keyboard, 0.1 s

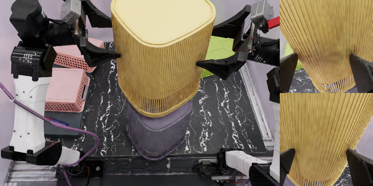R 155 398 378, -96 -6 29, 29 -21 93, 92. L -76 398 413, 100 -2 7, 7 19 -98, 92. Camera 952, -2 85 52, 100 3 0

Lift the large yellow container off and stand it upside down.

R> a3 r4 w19 i1 j1 x1 L> a2 r3 w20 i1 l1 x1
